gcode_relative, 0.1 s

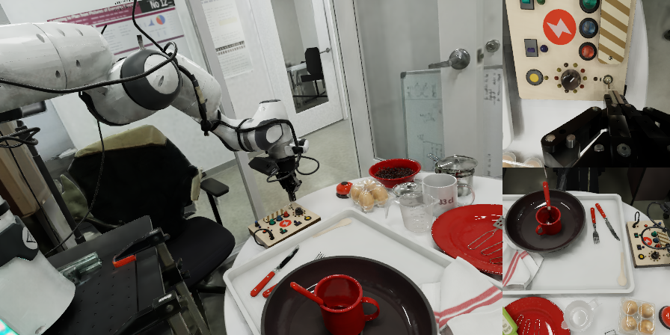R 641 351 59, -2 2 -100, -6 100 2, 1. Camera 240 -475 551, 31 88 -35, 87 -41 -27

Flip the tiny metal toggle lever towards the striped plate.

G91 G1 X0.2 Y0.1 Z-2.8 A0.0 B-0.2 C0.0 S0.9
